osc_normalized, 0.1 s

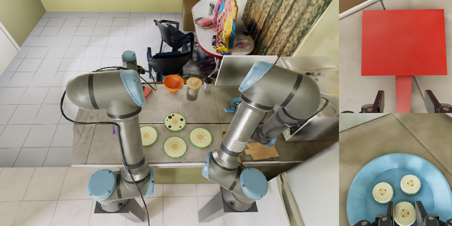R 516 -446 27, 55 -32 -77, -50 -87 0, 32. L 610 250 61, 1 0 -100, -40 -92 0, 56. Camera -191 47 997, 57 -2 -82, -1 -100 1

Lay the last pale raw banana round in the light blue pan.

[0.000, 0.000, -0.005, 0.000, 0.000, 0.000, 0.28, 0.000, 0.000, 0.000, 0.000, 0.000, 0.000, -0.29]
